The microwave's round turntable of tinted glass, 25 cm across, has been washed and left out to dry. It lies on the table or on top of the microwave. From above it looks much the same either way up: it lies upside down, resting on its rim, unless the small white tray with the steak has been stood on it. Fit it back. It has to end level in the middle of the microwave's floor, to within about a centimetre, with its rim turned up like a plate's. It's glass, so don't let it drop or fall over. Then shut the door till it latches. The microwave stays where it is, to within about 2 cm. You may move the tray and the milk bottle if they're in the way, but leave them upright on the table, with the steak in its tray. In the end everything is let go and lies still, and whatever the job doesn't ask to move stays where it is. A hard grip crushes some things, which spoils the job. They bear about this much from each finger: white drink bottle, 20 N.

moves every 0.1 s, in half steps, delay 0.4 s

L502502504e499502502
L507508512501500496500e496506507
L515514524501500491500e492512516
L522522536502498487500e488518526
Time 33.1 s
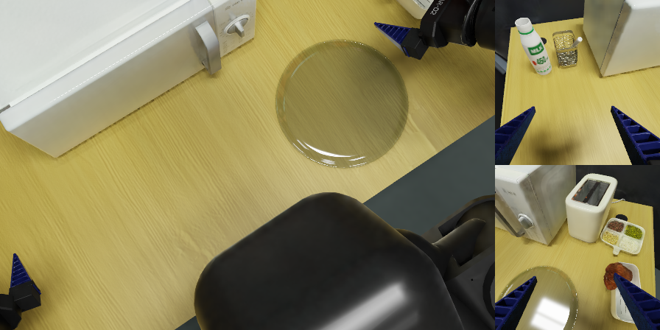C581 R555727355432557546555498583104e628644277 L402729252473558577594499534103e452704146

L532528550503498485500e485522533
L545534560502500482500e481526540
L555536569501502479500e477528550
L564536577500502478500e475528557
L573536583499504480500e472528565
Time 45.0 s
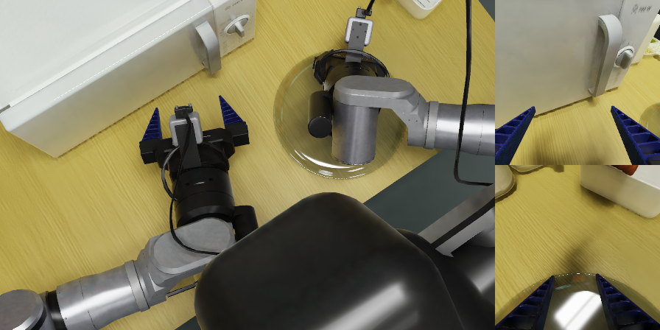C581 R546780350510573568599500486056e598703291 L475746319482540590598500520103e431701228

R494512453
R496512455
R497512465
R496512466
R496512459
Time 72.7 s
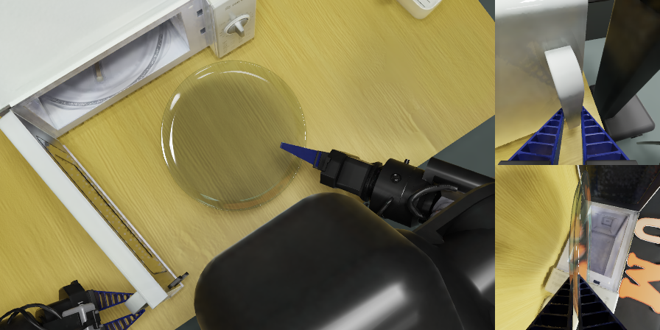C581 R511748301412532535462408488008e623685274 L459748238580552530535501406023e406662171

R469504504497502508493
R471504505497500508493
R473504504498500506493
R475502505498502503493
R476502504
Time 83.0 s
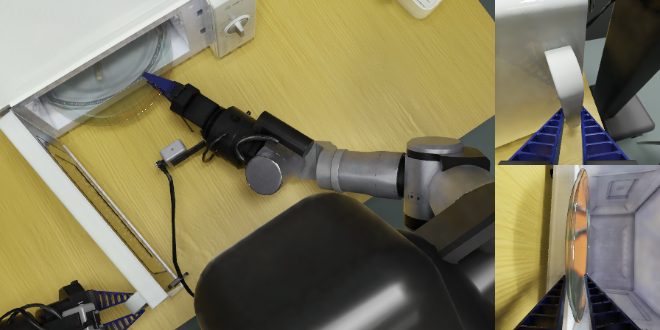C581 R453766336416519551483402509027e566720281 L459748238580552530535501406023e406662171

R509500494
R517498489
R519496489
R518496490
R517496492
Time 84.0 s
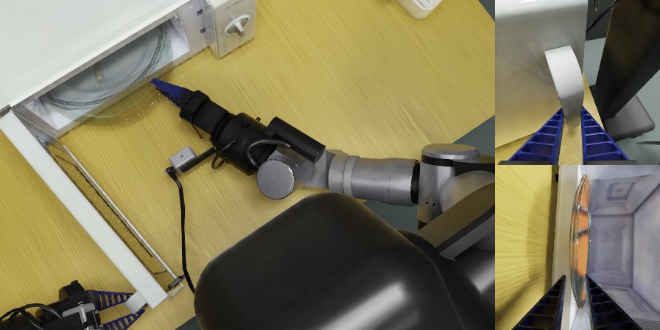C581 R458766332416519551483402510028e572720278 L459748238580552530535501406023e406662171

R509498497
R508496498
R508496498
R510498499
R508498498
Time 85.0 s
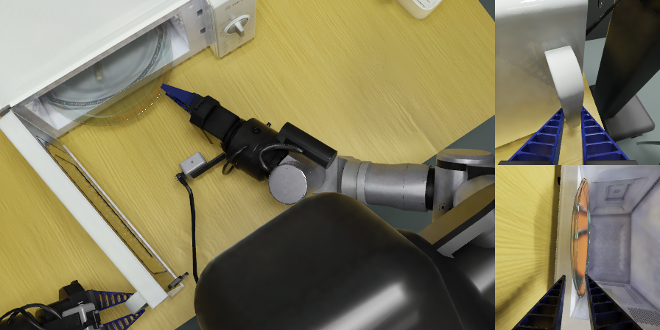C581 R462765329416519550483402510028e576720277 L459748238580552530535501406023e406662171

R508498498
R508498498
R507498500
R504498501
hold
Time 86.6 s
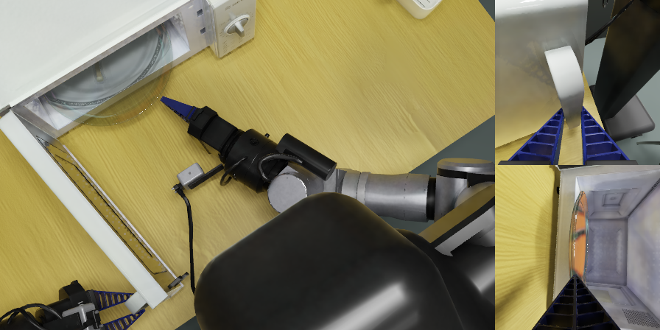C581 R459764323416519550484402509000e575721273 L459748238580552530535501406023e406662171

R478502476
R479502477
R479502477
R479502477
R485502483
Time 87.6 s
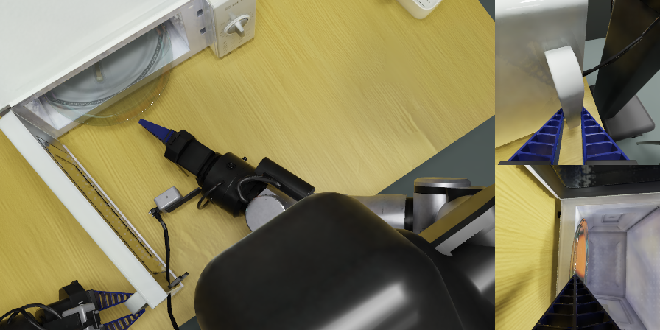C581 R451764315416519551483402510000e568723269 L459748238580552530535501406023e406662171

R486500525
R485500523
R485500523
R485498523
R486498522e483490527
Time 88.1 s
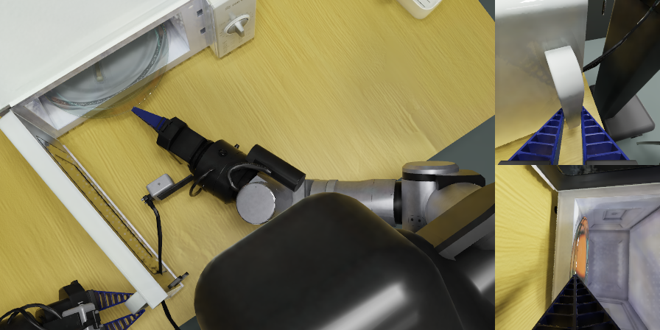C581 R448764321416519551483402509000e564722274 L459748238580552530535501406023e406662171

R485498519e483490527
R488498518
R491498518
R491498513
R495498508
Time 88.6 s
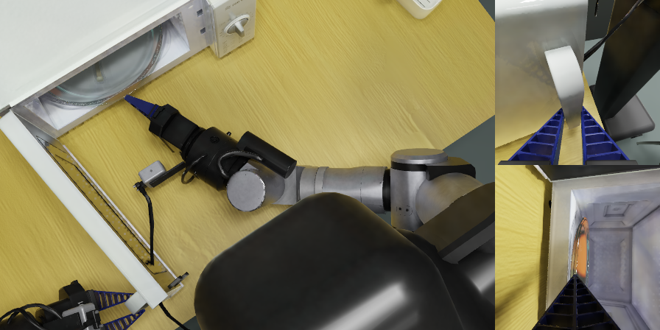C581 R444764327416519550484402510000e560721278 L459748238580552530535501406023e406662171

R500500500
R505500496
R508500495e508496510
R509500497e508496513
R505496496
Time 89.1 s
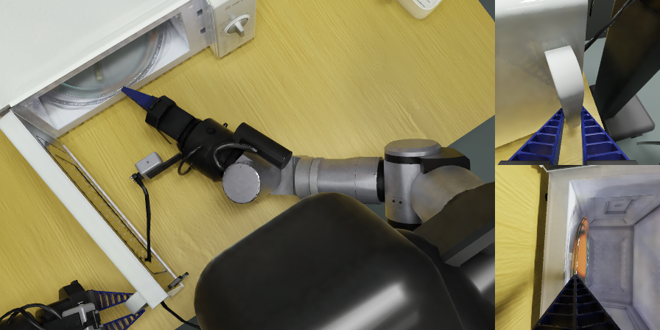C581 R443764329416519551484402510000e559720280 L459748238580552530535501406023e406662171

R503496495
R507500497
R508502495
R508500495
R508500495
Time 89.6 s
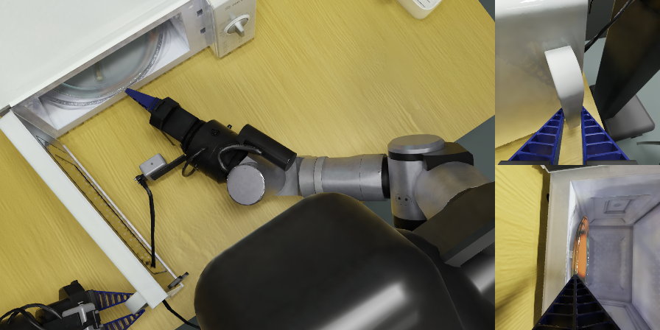C581 R445764329416519550484402510000e561720281 L459748238580552530535501406023e406662171

R507500497
R505500496
R507500497
R508500495
R508500495
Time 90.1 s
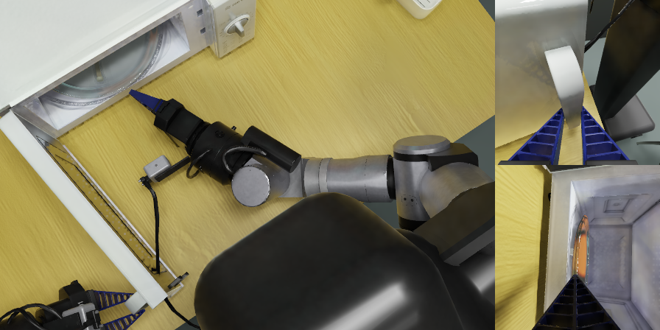C581 R447764328416519550484402510000e563720281 L459748238580552530535501406023e406662171

R505500496e502496511
Re500496512
R496498499
R496498499
hold
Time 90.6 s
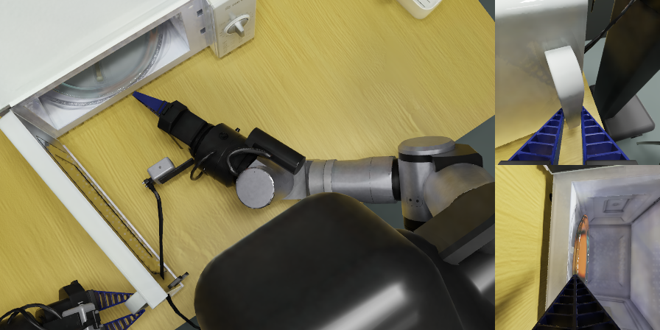C581 R449765327416519551483402510000e564720281 L459748238580552530535501406023e406662171

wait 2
R511498498 L506500506500496500490
R523496494 L512500510500494500490
R530498494 L515498514500492500490
R529498492 L515498514500492500490
R529496492 L515498514500492500490
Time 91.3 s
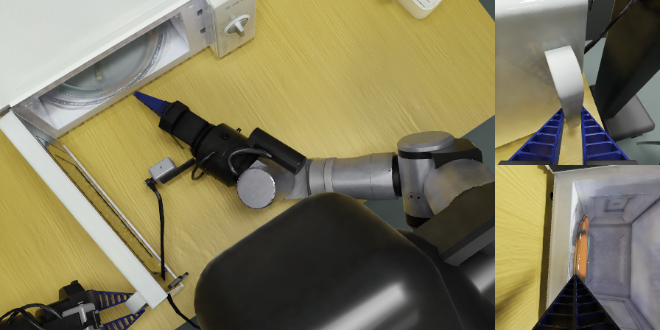C581 R449764327416519550484402510000e565719282 L459748238580552531535501406023e406662171

R532496492 L515498514500492500490
R530498494 L513500513500492500490
R529498495 L513500513500492500490
R529496495 L513498516500492500490
R529496495 L513498516500492500490
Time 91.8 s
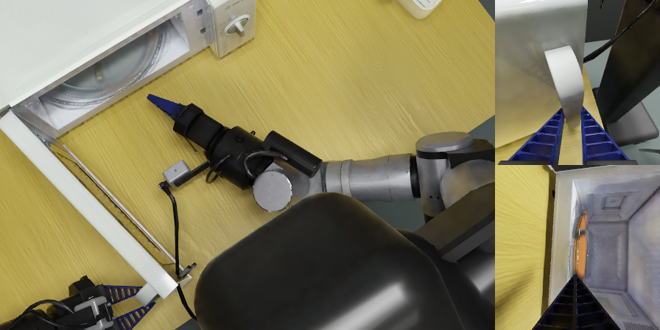C581 R457763325416519550484402510000e573718282 L464748242578552536541501409023e407662171

R529496495500502500500 L513500516500492500490
R531496496 L513500516502492501490
R531496496 L515500517502492501490
R528496497 L513500516500492500490
R528496497500502500500e525498488 L512500515500494500490
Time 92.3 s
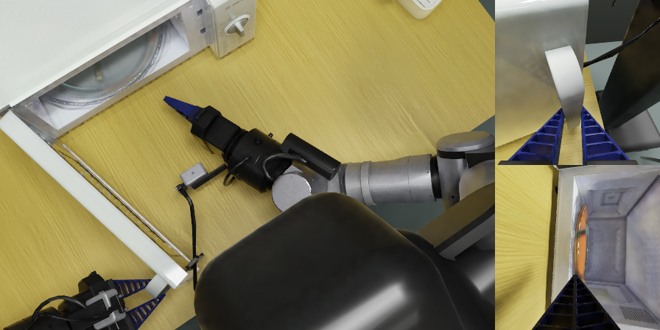C581 R464762324416519551484402510000e579717282 L467748245576551540547501412023e407662171

R530496498e526498486 L511500517502494501490
R532498499 L512500518502492501490
R532498499500502500500 L512498518502492501490
R530496498 L512498518500492500490
R529496500 L512500518500492500490
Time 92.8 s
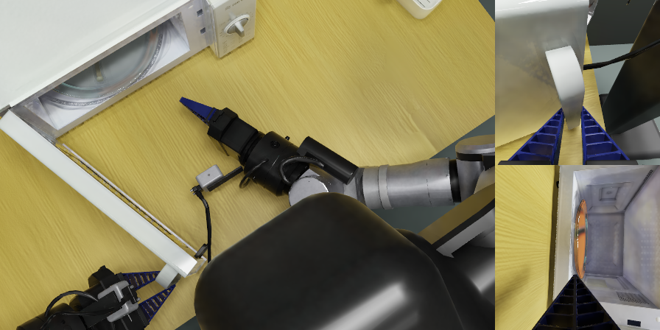C581 R472761324417519552484402510000e586716280 L471748248573551546553501415023e407664171

R529496500500502500500 L512500518502494501490
R531496501 L511500519502494501490
R531496501500502500500 L511498519502492501490
R531496501 L511498519502492501490
R530496498500504500500 L513500520502492501490
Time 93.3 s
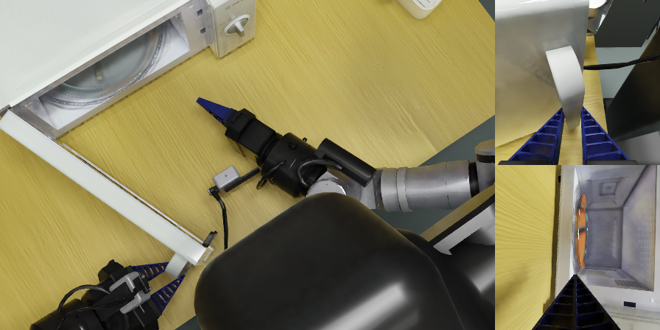C581 R478761324417519553484402510000e591714279 L474748252570551550558501418023e406665172

R532496499 L512500522502492501490
R531494501 L510498521502492501490
R529496502 L510498518502492501490
R529496500500502500500 L512500522502492501490
R529496500 L513500528502490501490
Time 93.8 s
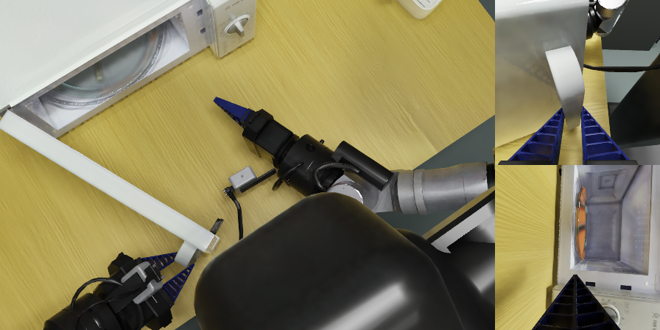C581 R486760323419519555484402510000e597711279 L478747256567551555563501422023e406667175

R529496500 L512498529502490501490
R529496500500502500500 L513498528501490503490
R530496498e520490487 L513500528501490503490
R530496498500504500500 L512498529502490501490
R526498500 L510498525502490501490
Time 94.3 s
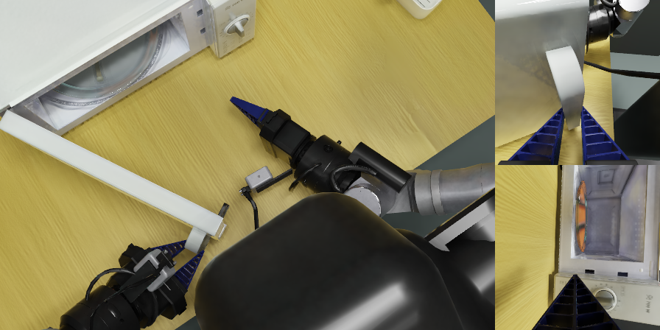C581 R494759324419519556484402511000e602708278 L482747262562551560570501428023e405669181

R526496500 L510498525502490501490
R528494501 L509498527502490501490
R531496501 L509498530502490501490
R529496500500502500500 L509498530502490501490
R530496498 L508498532502490501490
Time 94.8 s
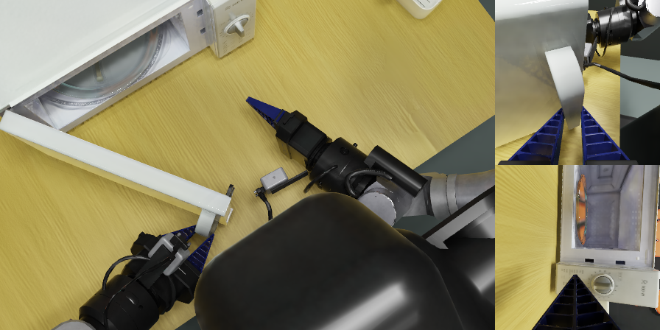C581 R500758324420519557484402511000e606705277 L485747268557551565575501434023e404671188

R530496498500502500500 L508500532502490501490
R526498500 L507500526502490501490
R513498499 L504498527502490501490
R504498498 L505498529502490501490
L504498531502490501490
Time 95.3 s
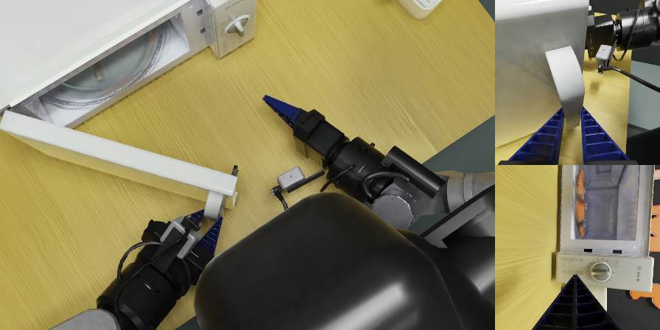C581 R508757324421519559484402511000e610702277 L488747275550551570581500441023e405675196

L504500531501488503490
L505500532501488503490
L504498531502488501490
L504498531502490501490
L502498523502492501490
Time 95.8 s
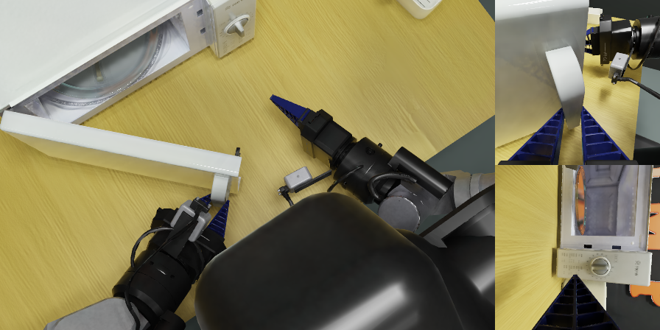C581 R509757324421519559485402511000e611701277 L490747281545551574585500448023e407679202

L501500524502492501490
L500498529502490501490
L500498533500490500490
L500498533500488500490
L500498533502488501490
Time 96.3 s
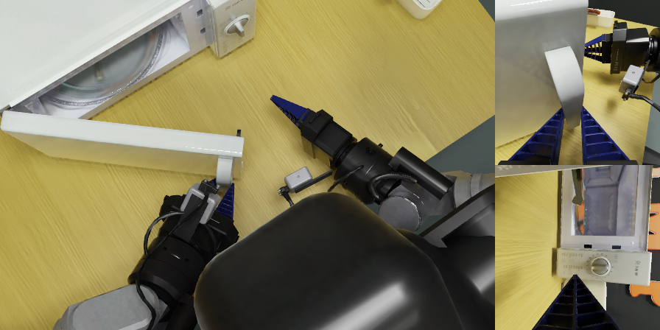C581 R509757324421519559485402511000e611701277 L492747287538551577589501455023e410683208

L500500533502488501490
L500500533502488501490
L499498523502492501490
L497498522502492501490
L496500528500490500490
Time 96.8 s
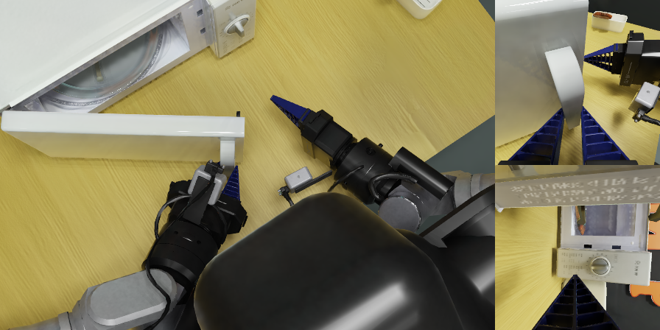C581 R509757324421519559485402511000e611700277 L493747296531551581593500464023e414687215

L495500533500488500490
L495498533502488501490
L495498533502488501490
L495500533502488501490
L495500533502488501490
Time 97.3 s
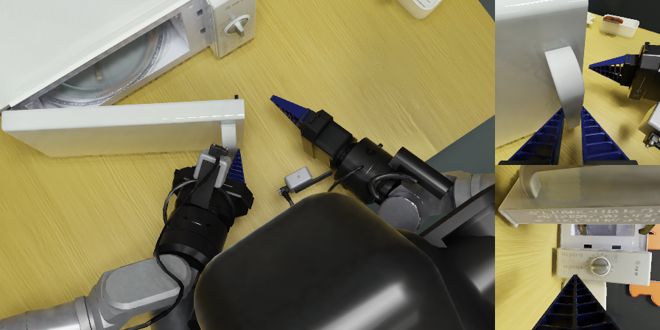C581 R509757324421519559484402511000e611700277 L493747301525551582596500470023e418690219

L495500523499492502490
L495498523499492502490
L493498529502490501490
L491500532502488501490
L491500532500488500490
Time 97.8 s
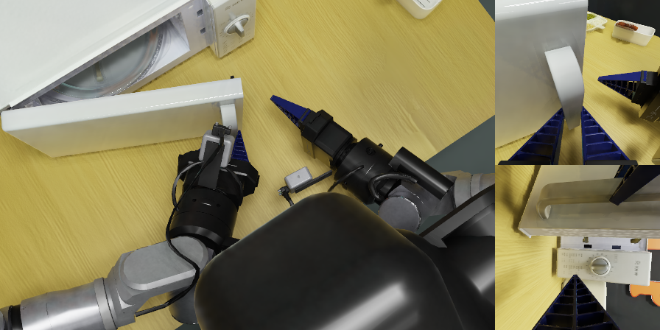C581 R509757324421519559485402511000e611700277 L493747308518550584598500479023e422693225

L491498532500488500490
L491498532502488501490
L491500532502488501490
L493500522500490500490
L490500522499490502490
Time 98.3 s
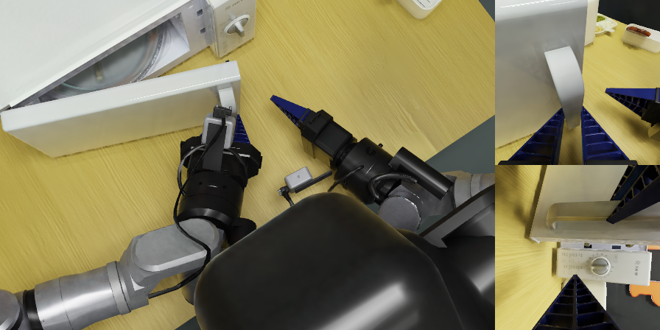C581 R509757324421519559485402511000e611700277 L493746316511550586599500488023e427695229

L490500527499490502490
L488500530500488500490
L488498530502488501490
L488500530502488501490
L486500529500488500490
